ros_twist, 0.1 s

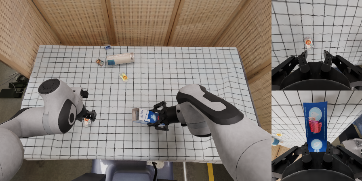R 399 -74 125, -7 76 -64, -100 -8 1, 50. L 377 249 93, -14 -10 -99, 8 -99 9, 56. Camera 255 -5 857, 36 2 -93, 8 -100 1

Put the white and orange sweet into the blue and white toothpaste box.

right_twist: {linear: {x: 0.000, y: 0.000, z: 0.000}, angular: {x: 0.00, y: 0.00, z: 0.00}}
right_gripper: {position: 0.010}
left_twist: {linear: {x: -0.003, y: 0.018, z: -0.090}, angular: {x: 0.20, y: -0.20, z: 0.47}}
left_gripper: {position: 0.056}
